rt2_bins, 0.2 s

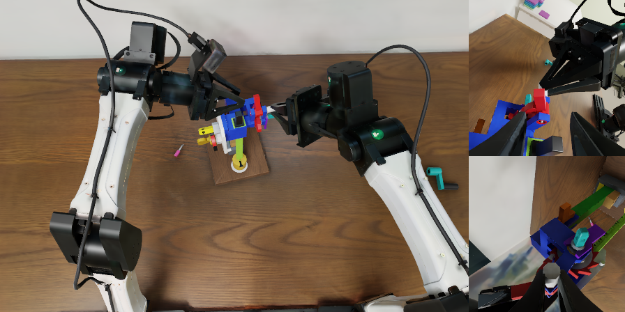R 405 -54 299, 53 60 -60, -66 -15 -74, 11. L 411 27 340, 4 -94 -33, -88 -19 43, 35. Camera 50 42 932, 38 -1 -93, -3 -100 0

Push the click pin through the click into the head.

0 127 130 129 129 129 130 255 128 128 128 128 128 128 155
